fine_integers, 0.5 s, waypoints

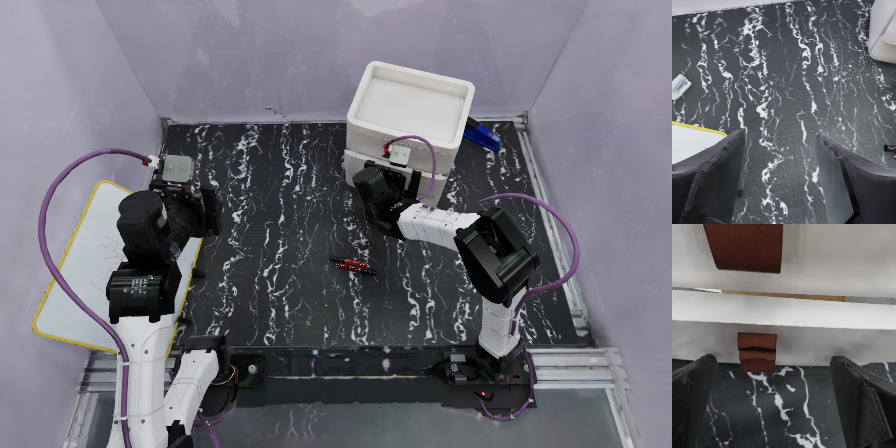R 442 -113 105, 88 -32 -35, -32 -94 5, 84. L 251 286 323, 94 -14 -31, -14 -99 0, 54. Camera -178 32 975, 50 0 -87, -1 -100 -1
44203,-11296,10528,23774,-3514,16397,8392,25104,28553,32295,24728,-1844,17936,5416

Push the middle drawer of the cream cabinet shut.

46461,-11598,12080,23246,-3869,17140,8364,25105,28560,32278,24734,-1846,17933,5434
